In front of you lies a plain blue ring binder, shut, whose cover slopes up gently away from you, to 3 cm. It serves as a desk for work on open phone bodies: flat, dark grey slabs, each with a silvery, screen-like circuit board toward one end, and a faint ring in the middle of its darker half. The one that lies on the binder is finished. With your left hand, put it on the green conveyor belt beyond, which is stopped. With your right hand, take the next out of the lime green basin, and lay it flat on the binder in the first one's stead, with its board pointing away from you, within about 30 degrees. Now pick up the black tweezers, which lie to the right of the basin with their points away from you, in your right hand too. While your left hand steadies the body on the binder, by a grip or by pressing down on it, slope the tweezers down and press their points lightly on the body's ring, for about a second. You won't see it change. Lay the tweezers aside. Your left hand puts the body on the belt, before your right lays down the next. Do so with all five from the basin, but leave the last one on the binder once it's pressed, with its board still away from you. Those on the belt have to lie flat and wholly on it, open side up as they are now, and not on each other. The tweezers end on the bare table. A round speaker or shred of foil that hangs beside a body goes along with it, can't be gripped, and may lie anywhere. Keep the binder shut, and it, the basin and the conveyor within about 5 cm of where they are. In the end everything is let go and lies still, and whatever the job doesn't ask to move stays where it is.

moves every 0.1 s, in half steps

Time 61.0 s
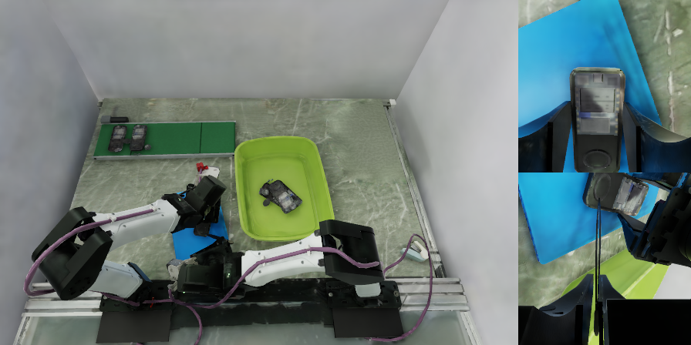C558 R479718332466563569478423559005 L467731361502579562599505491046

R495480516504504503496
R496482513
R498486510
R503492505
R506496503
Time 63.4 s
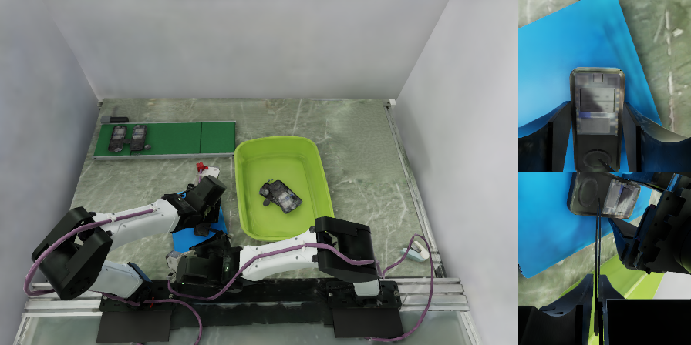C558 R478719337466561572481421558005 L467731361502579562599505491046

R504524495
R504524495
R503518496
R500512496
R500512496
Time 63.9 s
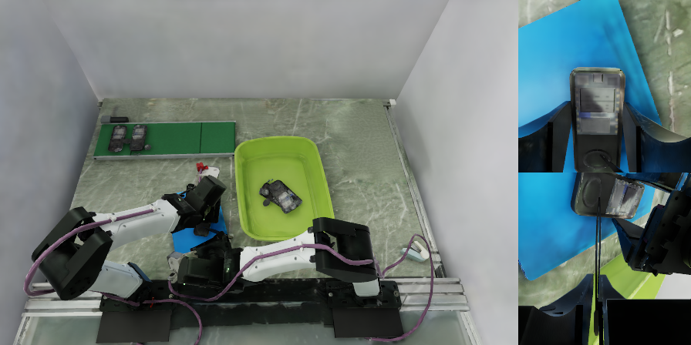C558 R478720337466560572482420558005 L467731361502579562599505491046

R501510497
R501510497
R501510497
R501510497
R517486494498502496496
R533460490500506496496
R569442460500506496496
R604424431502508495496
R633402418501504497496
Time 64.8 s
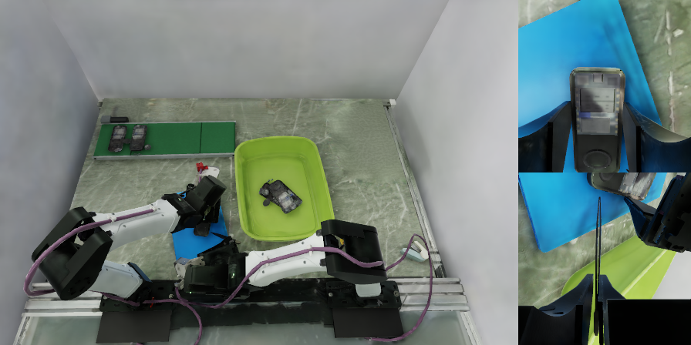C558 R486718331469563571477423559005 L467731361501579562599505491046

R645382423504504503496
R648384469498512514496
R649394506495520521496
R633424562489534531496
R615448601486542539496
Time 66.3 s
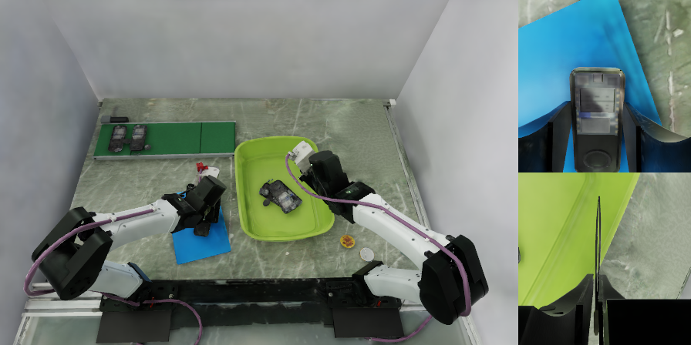C558 R554706382494562578572449546005 L467731361501579562599505491046

R570436666529546564496
R571418677536548565496
R577414681543550566496
R581418679546550564496
R582464655548556563496
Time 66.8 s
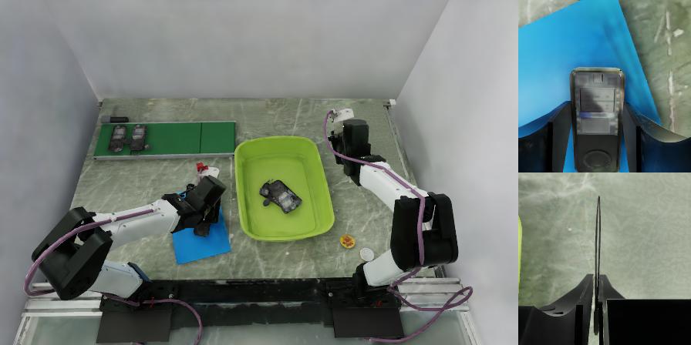C558 R574707410507556583595472511005 L467731361501579562599505491046

R585504634548562563496
R550546584543552552496
R524566546539540541496
R500556522532524526496
R493534522527514518496
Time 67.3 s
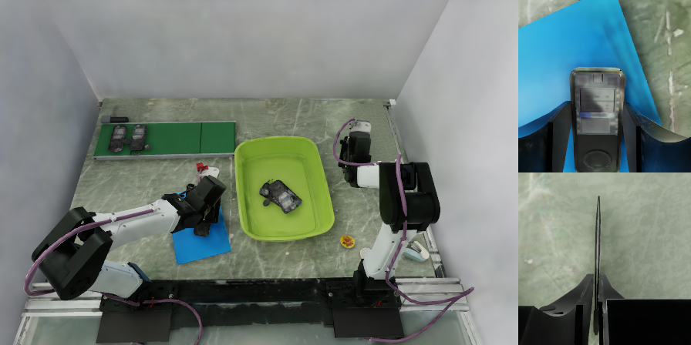C558 R583730417516554583599495484005 L467731361501579562599505491046

R492500536528508510496
R491482539528504506496
R492488529520502503496
R491496518513502503496
R494502510505502502496
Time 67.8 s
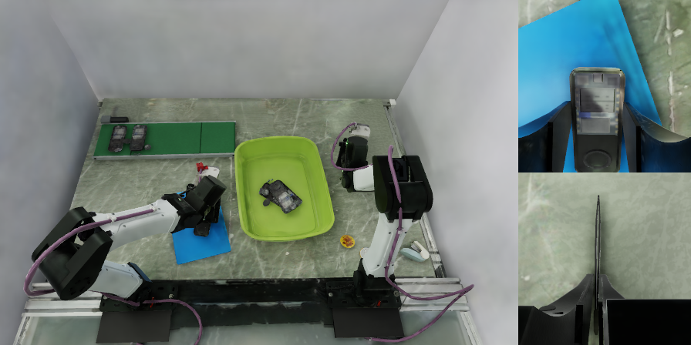C558 R583732421516546587598499482005 L467731361502579562599505491046

R493508504
R493508499
R493508499
R494508497
R493508495
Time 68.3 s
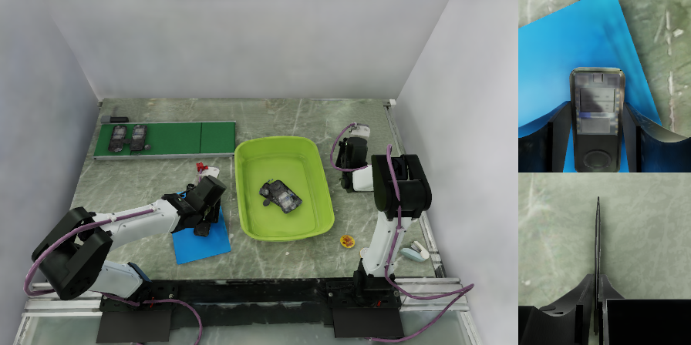C558 R583732422516545588598499482005 L467731361502579562599505491046

R493508495496502502522
R493508495496502502522
R493508495496500502520
R491508496
R491508496
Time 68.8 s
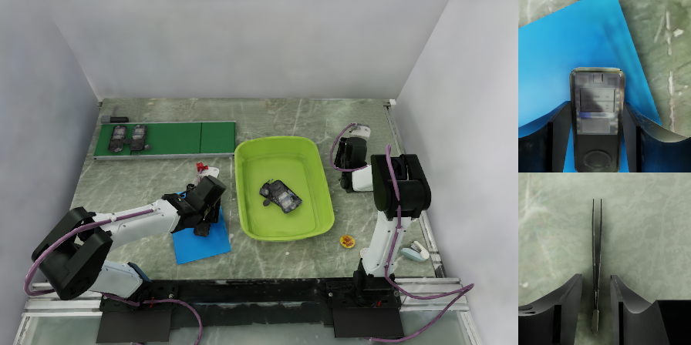C558 R583732422519544588598499480025 L467731361502579562599505491046

R493508495
R493508495
R492490488487496500540 L501474497497504499490
R492472484479494498540 L503450494493508499490
R489422474462488492532 L497412520494510497490
R485374472453482488505 L494376559501510493490
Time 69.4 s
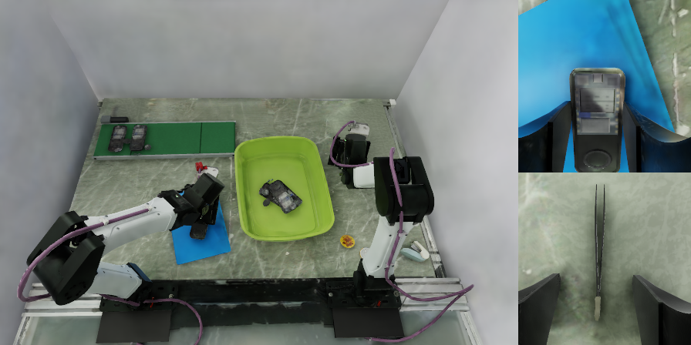C558 R581731418516556581598496483066 L465726359502583556599506488046

R483324466448480482500 L476376620511506487490
R484284465450478476500 L457396653515504485490
R451316431442476476500 L435436666511502490490
R422368392432472477500 L428462670506502495490
R387434360427468481500 L431470671505502497490
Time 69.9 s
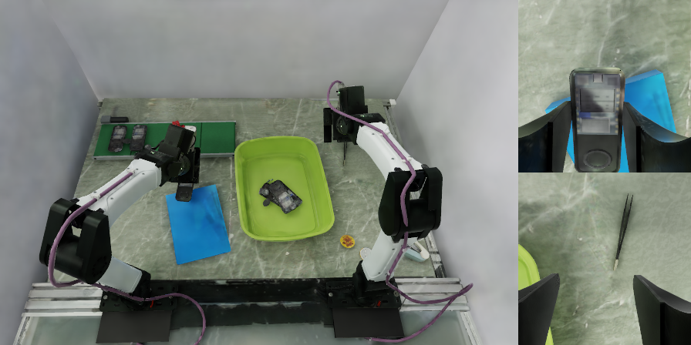C558 R567700413509577563599486503067 L451715384501583555600501497046

R374468356429464485500 L429466672507502496490
R372484366434464489500 L426460675510502497490
R372486375438466494500 L421462674510500497490
R369484390445466502500 L416476669509500500490
R365484399451464505500 L415488663509498500490
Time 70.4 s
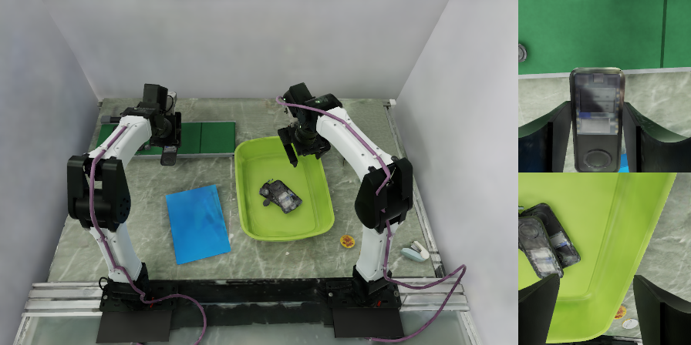C558 R537700389500596527592489537067 L435713414499585553600499503046

R380530420459466508500 L423508643507500501490
R394578438464468509500 L428520627505500502490
R440602466476478506500 L445522598505502502490
R475606495488488504500 L458518580508502503490
R495572521503494505500 L472506559510502502490
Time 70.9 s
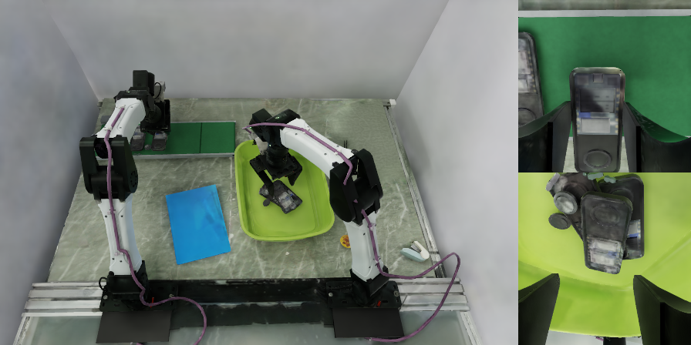C558 R523718375500600500585500553067 L423722431497588548600500506046

R498538535513496507500 L478496554512502501490
R495508543516498510500 L484490551514502502490
R498498539515498508500 L484490547514500502490
R500494536514498506500 L486488539514500502490
R502492530512498505500 L488484538514502502490
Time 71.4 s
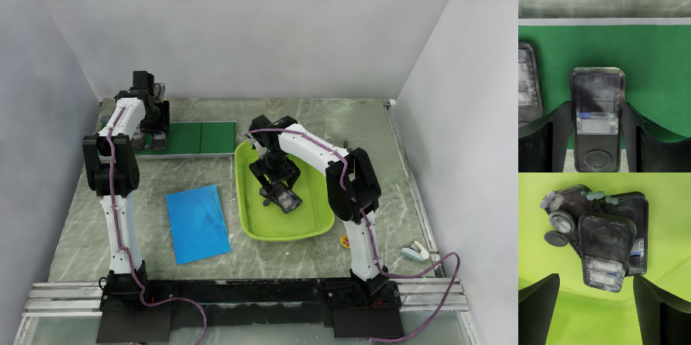C558 R522723376499600501584500554067 L421725432497588547600500506046

R504490529512498505500 L489478539516502501490
R504490529511500503500 L489476539516502501490
R504490529511500503500 L489476539516502501490
R504490525511500503500 L491476539517502502490
R504490521509500504500 L492480536514500502490
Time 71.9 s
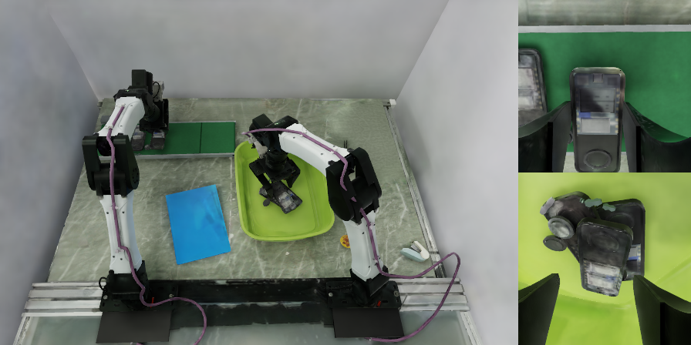C558 R522723378498600503584500554067 L421724434497588548600500506046

R501490515506500503500 L494484528513500503490
R502490508 L498488521510500502490
R501490502 L498494514507500501490
R500490500 L499496507
R500490500
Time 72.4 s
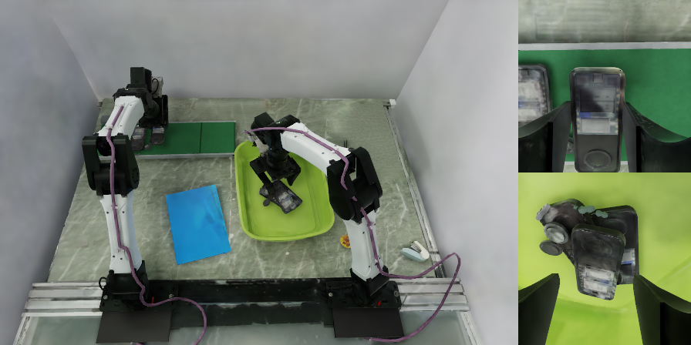C558 R522723379497600504584500554067 L420723438497585553600500505046

R500490500
R500490500
R498490501
R498490501
R500494500
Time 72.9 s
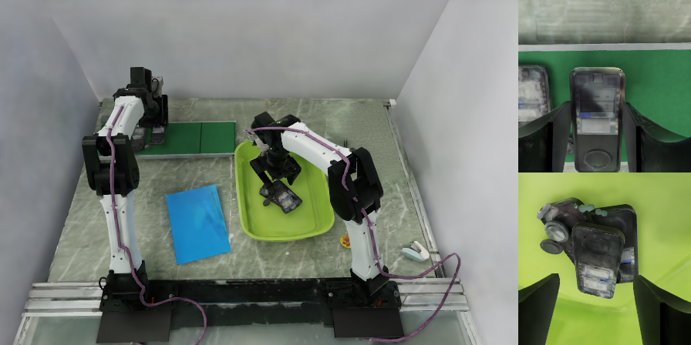C558 R522722379497600505584500554067 L420722438497585553600500505046

hold
hold
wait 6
R506504508515508485500 L501518497
R512508519530516471500 L499536498
R507516519538516465500 L501542497
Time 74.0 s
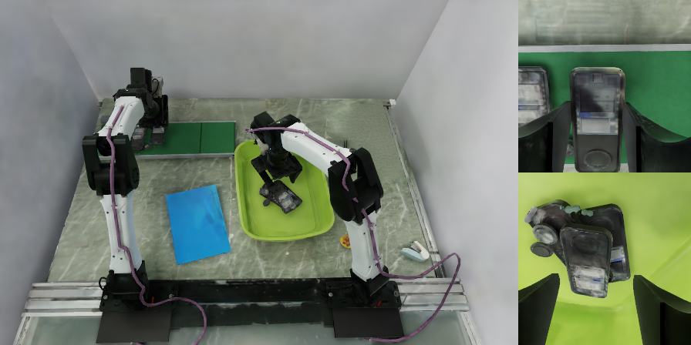C558 R524722381504599511585491552067 L420724438497585553600500505046

R494528510541514465500 L500548496
R488538499525508478500 L500536496
R487542497512504492500 L499528498
R495534503 L499522498
R499532503 L499518498
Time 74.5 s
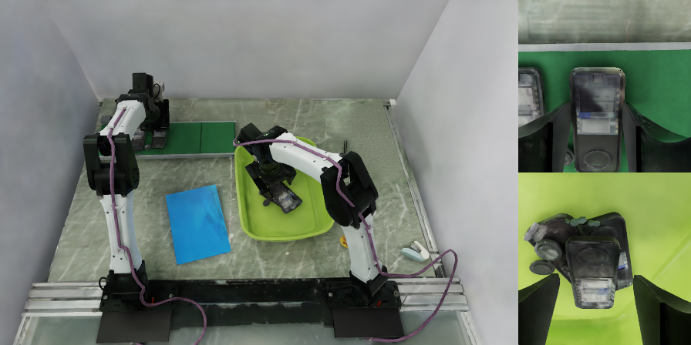C558 R522725380513597522584477549067 L420727438497585553600500505046

R503528501 L501516497
R502526499 L500518496
R502524499 L500516496
R502522499 L498510496
R502520499 L500504500
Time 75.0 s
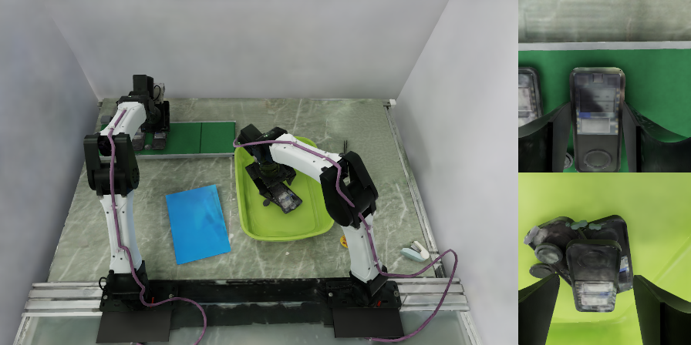C558 R522726380513596523584477549067 L420729437497585553600500505046

R502520499
R502518499
R503514501 L499504498
R501512502 L499504498
R502510499 L499504498
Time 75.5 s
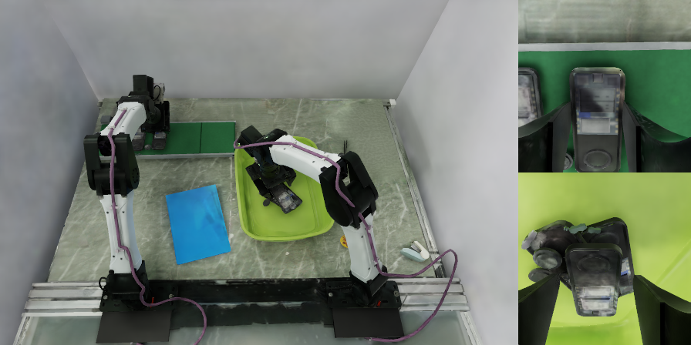C558 R522727380513596524585477548067 L420729437497585553600500505046

R502508499
R502508499
R502508499
R501508497
R501506497
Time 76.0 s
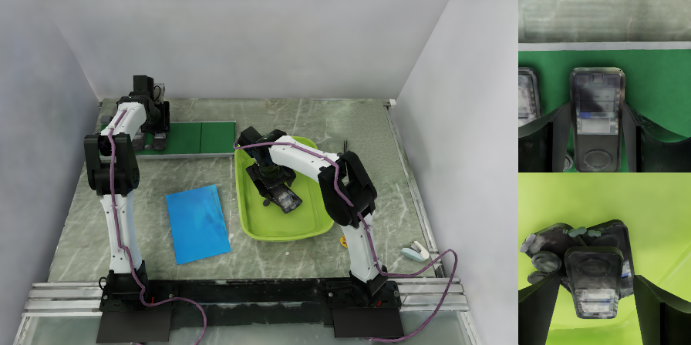C558 R522728380514596523585476548067 L420729437497585553600500506046

hold
hold
hold
R500498500498498501463 L502500499500500500516
R500498500498498501463 L500498500500500500516
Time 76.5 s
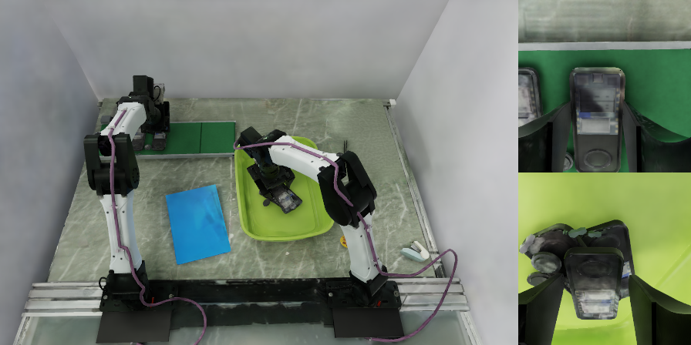C558 R522729380514596523585476548053 L420729437497585553600500506053

R500498500498498501472 L500498500500500500515
R500498500497498499485
R500498500497498499485
R500498500498500501485
hold
R501468493493490499490 L501472497
R501440488489480497490 L501448493497500499500
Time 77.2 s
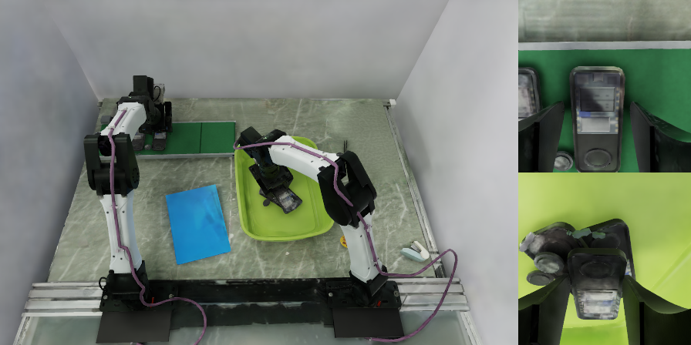C558 R522728380514597521584477549046 L420729437497585552600500506061

R487406480480440492490 L500414487500500500500
R475384473474406489490 L502382486
R463382463472374485490 L503376453510500502506
R454392450468356483490 L504370421516500501506
R443420437469348480490 L508384372516500501500
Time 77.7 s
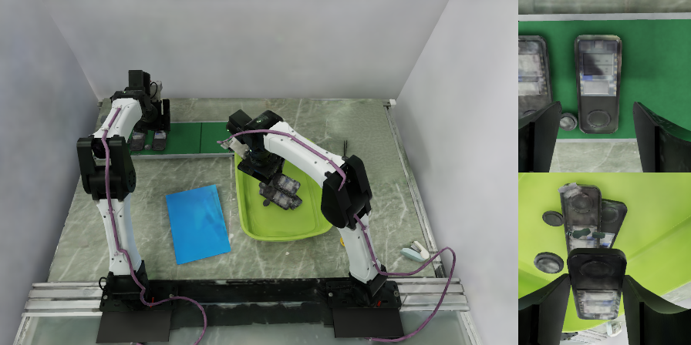C558 R515707378507598518543480588046 L421719428497587550600500506067

R435440435470346482490 L509400356519500502500
R424464431474346484490 L506428364516500501500
R411478429476346488490 L506456376510500502500
R401488425479346490490 L503476411504500500500
R392494425481346494490 L504490433
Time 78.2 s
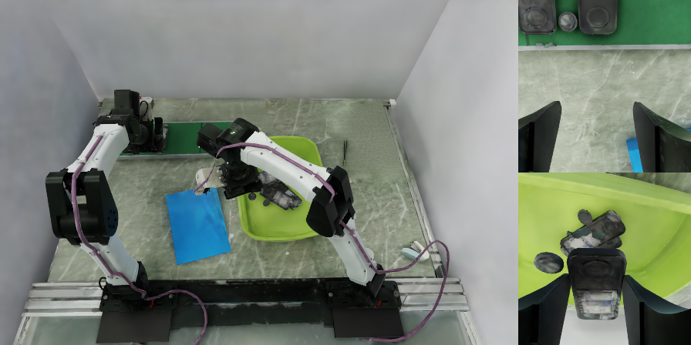C558 R502701368503599511463491593046 L422710402497585553600500506067

R385498425484346499490 L500494462502500499500
R381500426487348505490 L501498475500500500500
R375524423490360507490 L501492488
R367548418495372507490 L502488495
R374586421497408506490 L502488495
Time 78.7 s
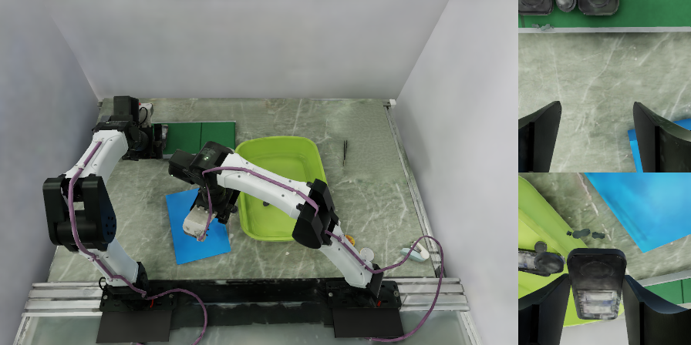C558 R480706355499600504404498527046 L422712397497586551600500506067

R377614428499442507490 L501484497
R405616448498470505490 L501484497
R433610462497484504490 L501484497
R459582478497492504490 L501486497
R476560488498496505490 L501488497
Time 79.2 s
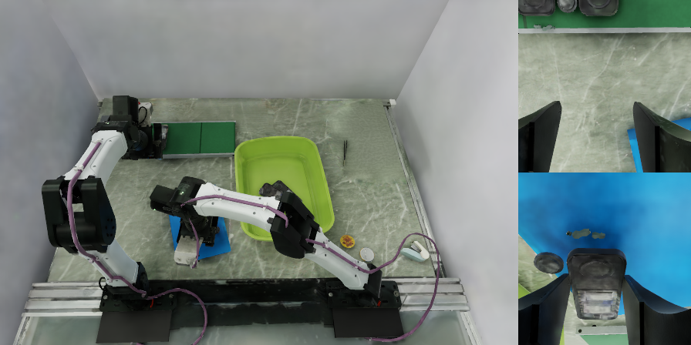C558 R468727348500600502400500509046 L422710397497585552600500506067

R481538490498496505490 L501494497
R485528488498496505490
R486520487 L501504497
R492518484 L502504499
R494514485
